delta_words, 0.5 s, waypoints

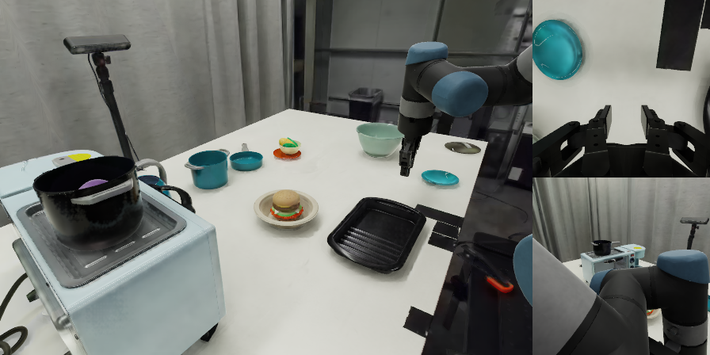R 365 355 728, 11 98 15, -55 19 -81, 34. Camera 442, -1 46 89, 100 3 0

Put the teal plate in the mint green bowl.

R right 113 down 18 away 26 tipaway 3 ccw 1 tipright 2
